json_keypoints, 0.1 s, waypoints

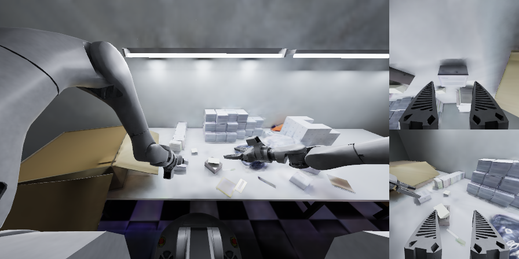R 440 -214 151, 64 54 -54, 64 -77 0, 107. L 430 134 72, 63 -9 -77, 14 99 0, 118. Base. Camera -118 25 654, 86 0 -50, 0 -100 0
{"right": {"points": [362.7, -279.4, 216.3, 398.7, -165.7, 151.1, 480.8, -263.3, 151.1]}, "left": {"points": [354.6, 144.8, 164.7, 439.9, 202.3, 71.9, 420.8, 65.3, 72.5]}, "base": [0.0, 0.0, 0.000]}

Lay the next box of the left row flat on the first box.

{"right": {"points": [362.5, -279.8, 215.8, 398.3, -165.6, 151.0, 480.5, -264.1, 150.0]}, "left": {"points": [384.7, 154.1, 184.8, 469.4, 213.3, 91.9, 451.3, 74.4, 92.5]}, "base": [-0.8, 0.4, 0.000]}
